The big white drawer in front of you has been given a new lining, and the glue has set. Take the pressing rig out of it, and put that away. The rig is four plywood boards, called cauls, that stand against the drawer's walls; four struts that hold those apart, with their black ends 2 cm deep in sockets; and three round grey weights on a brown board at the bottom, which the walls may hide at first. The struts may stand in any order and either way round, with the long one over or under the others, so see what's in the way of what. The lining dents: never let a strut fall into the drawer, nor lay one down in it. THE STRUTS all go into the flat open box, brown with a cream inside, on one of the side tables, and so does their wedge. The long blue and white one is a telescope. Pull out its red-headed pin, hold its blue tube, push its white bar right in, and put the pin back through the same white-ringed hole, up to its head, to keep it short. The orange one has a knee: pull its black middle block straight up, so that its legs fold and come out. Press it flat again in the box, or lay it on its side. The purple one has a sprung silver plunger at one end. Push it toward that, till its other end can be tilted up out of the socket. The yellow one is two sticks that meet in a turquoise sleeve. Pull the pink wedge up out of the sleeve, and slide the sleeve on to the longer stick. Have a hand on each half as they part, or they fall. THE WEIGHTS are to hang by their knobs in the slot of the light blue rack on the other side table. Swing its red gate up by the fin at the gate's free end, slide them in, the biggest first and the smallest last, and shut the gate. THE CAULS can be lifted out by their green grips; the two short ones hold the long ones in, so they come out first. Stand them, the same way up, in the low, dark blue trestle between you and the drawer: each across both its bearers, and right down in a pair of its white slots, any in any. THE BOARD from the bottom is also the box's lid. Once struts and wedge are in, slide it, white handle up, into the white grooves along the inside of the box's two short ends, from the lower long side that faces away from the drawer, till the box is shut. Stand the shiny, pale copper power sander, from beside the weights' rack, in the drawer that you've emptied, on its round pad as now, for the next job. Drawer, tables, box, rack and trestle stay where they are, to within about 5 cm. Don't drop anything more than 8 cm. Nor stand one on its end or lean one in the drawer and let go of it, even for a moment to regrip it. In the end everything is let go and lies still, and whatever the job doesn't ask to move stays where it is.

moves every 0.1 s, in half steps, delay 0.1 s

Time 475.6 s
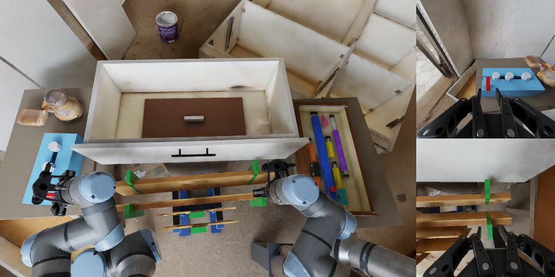C568 R561713277499599511600500509052 L376686272424565501502500600037

L463532500
L463532500
L472526499500500500468
L481518499500500500468
L489510500500500500468
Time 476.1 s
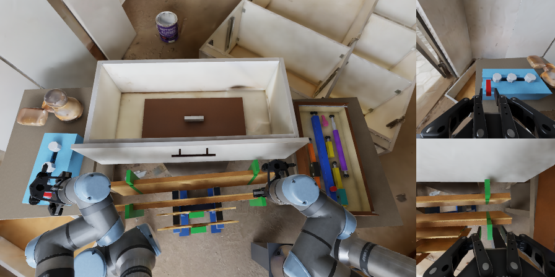C568 R561713277499599511600500509052 L372690272424565501502500600032

L494506500
L497504501500500500481
L498504499500500500486
L500504500500500500486
L500504500500500500486
